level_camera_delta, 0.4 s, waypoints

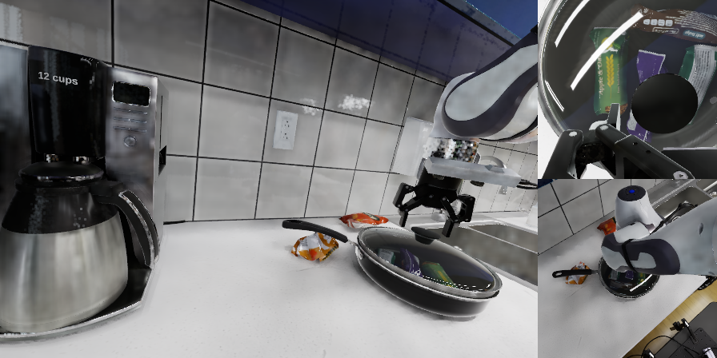R 394 175 479, 0 100 1, -96 0 30, 87. Camera 297, 3 20 98, 99 -14 0

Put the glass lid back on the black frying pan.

R493443469499501499500
